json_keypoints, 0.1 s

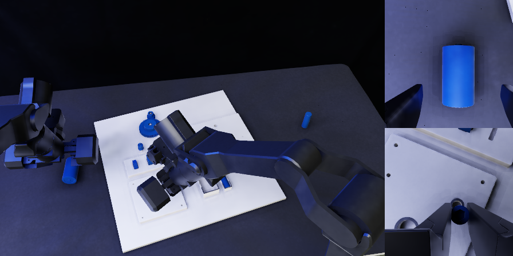R 325 -15 52, 39 31 -86, 59 -81 -3, 9. L 397 221 74, 34 -3 -94, -7 -100 0, 56. Camera -109 -10 734, 65 -8 -76, -14 -99 -1
{"right": {"points": [278.5, -53.1, 155.4, 316.9, -3.4, 52.1, 334.0, -27.1, 51.2]}, "left": {"points": [355.6, 224.4, 186.4, 393.8, 183.2, 73.7, 399.5, 259.0, 73.6]}}

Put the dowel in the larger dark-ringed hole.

{"right": {"points": [283.6, -48.8, 149.0, 325.2, -2.8, 45.8, 336.9, -19.0, 45.2]}, "left": {"points": [361.5, 222.9, 167.9, 399.1, 182.7, 55.1, 404.7, 256.6, 54.9]}}
